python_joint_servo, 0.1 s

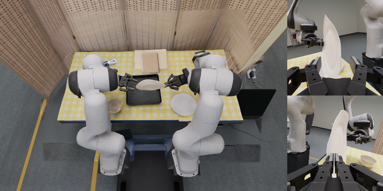R joints -5 25 -10 -125 62 74 151, 416 -113 224, -32 95 -5, 93 32 16, 3. L joints -11 25 26 -127 -68 70 121, 414 105 223, -28 -96 -5, -95 29 -15, 55. Camera -198 3 1233, 46 3 -89, 2 -100 -2
right.servo_j([-0.079, 0.430, -0.171, -2.175, 1.086, 1.285, 2.633])
right.gripper.move(0.003)
left.servo_j([-0.196, 0.436, 0.445, -2.212, -1.182, 1.223, 2.106])
left.gripper.move(0.055)

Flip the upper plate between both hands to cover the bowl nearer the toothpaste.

right.servo_j([-0.039, 0.430, -0.212, -2.177, 1.093, 1.276, 2.625])
right.gripper.move(0.000)
left.servo_j([-0.215, 0.412, 0.437, -2.250, -1.209, 1.259, 2.115])
